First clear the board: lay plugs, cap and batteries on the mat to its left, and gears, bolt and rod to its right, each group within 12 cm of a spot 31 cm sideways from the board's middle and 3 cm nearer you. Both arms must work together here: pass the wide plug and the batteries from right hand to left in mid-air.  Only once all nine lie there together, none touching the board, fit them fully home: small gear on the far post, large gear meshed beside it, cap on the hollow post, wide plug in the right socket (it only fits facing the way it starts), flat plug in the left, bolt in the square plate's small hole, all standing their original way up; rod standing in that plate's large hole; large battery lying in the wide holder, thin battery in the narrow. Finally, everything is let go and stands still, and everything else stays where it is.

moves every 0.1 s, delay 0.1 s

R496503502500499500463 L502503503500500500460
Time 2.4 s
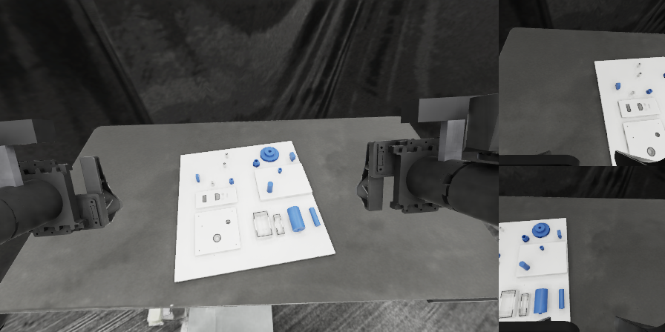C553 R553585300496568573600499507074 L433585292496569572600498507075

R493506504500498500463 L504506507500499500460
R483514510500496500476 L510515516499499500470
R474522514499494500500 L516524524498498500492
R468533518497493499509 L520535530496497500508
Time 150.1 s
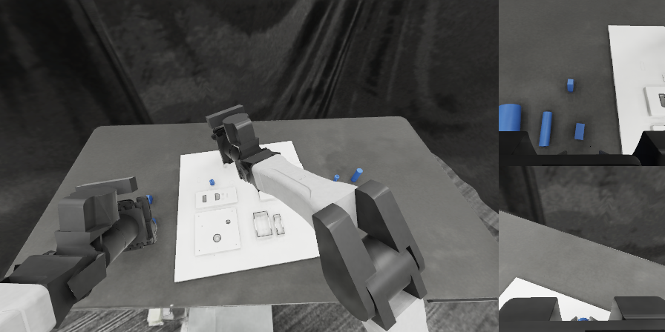C553 R474624361457541580588498548012 L437625297488572569598500517037

R503494502
R502495501
R501495501
R500495500
R500495500
R500495500
R501495500
R501496500 L499501502500502500495
R501496500 L498503504500503500495
R501498501 L497507508500506500500
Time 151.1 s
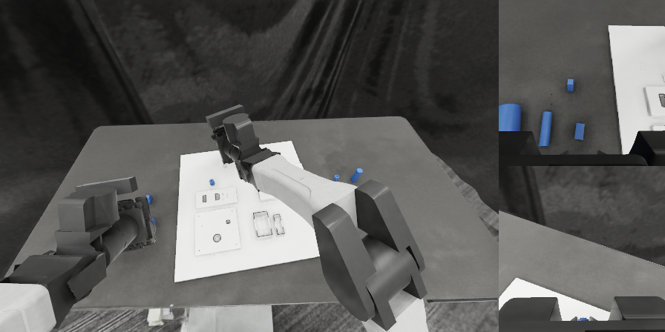C553 R474624361457541580587498548012 L436625297488572568599500517031

R502499501 L496512512500508501500
R502500501 L497513517501509501500
R502502501 L499509519503509500500
R503501502500501500490 L501503521505509500500
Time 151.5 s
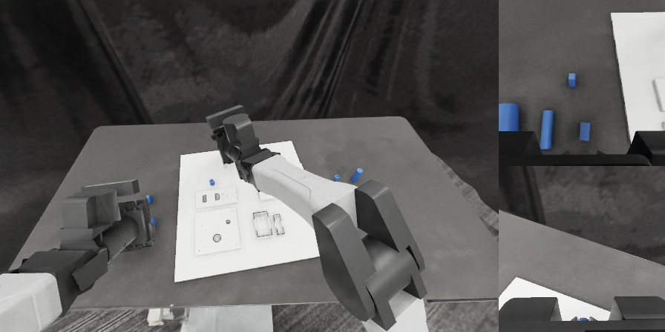C553 R474625361457541580587498549012 L435631297491575565599501513032

R502501503 L501498520506507500500
R503502503 L501498520506506500500
R503503503 L501499518506505500500
R503505503 L500501517505504500500
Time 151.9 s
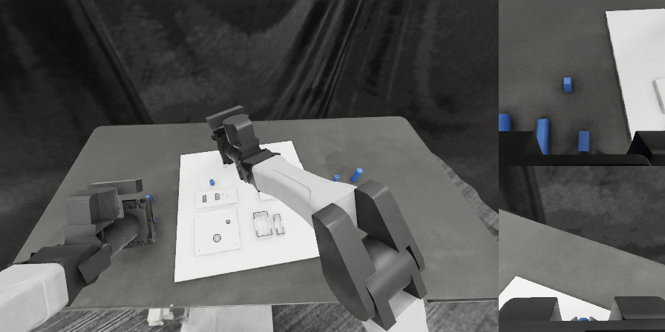C553 R475625361457541580587498549012 L434633300495574567600500508032

R503504503 L500500515504503500500
R503506503499501499490 L501498513504503500500
R503508503 L501495512505503500500
R503508502 L501495511505502501500
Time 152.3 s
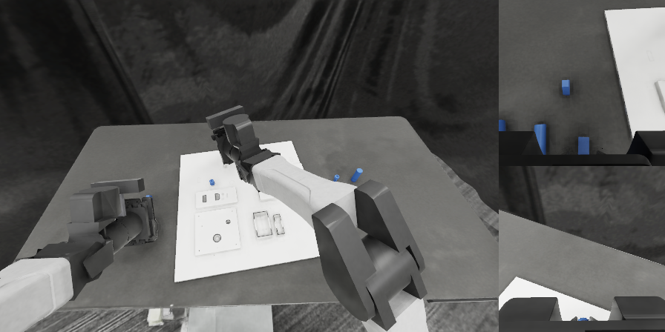C553 R474625361456541580587498549012 L435634301495574567600500508032

R503508503 L500496510504502501500
R503508502 L500496509504502501500
R504508503 L500497508503502500500
R504508503 L501498506
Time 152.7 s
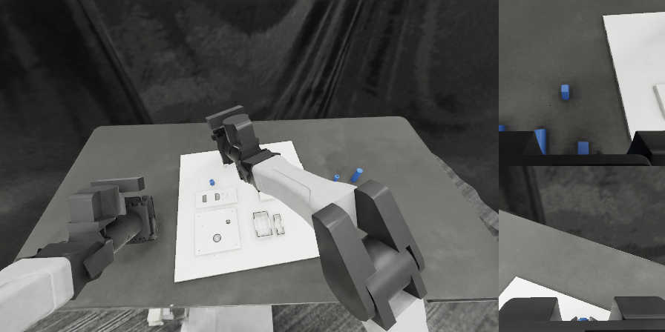C553 R474625361456541580587498549012 L435633303496573569600500506032

R503508503 L500499503
R503508502
R503507502
R503507502
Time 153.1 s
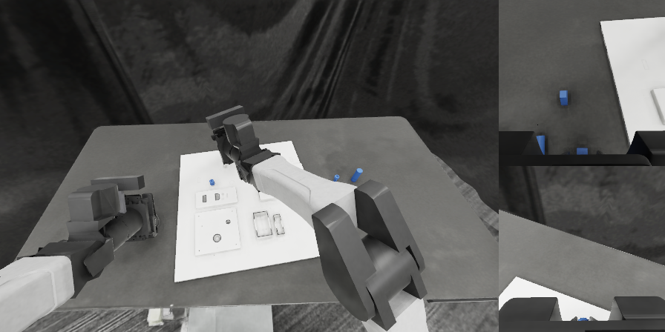C553 R474625361456541580587498549012 L435632304496572570600500505032

R503507502
R502506502
R502504501
hold
